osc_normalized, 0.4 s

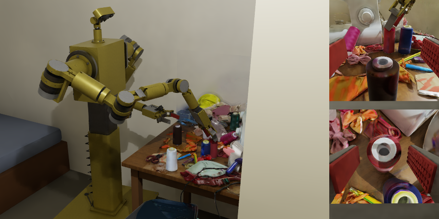R 644 -14 120, 35 38 -86, 73 -68 0, 58. L 409 84 145, 96 -27 -10, -27 -96 1, 81. Camera 990 -1676 884, -32 88 -34, 94 34 0

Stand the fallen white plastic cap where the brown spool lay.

[-0.204, -0.332, 0.336, -0.002, 0.012, -0.402, -1.00, 0.000, 0.000, 0.000, 0.000, 0.000, 0.000, -1.00]
